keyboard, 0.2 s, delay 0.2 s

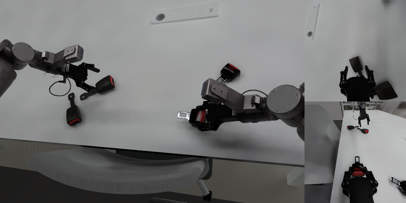R -57 640 292, -81 54 24, 29 0 96, 50. L -426 618 489, 48 87 10, -6 15 -99, 69. Camera 689, -27 83 48, 95 31 0

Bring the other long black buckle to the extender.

R> x22 L> a16 f2 s15 i2 e12 j4
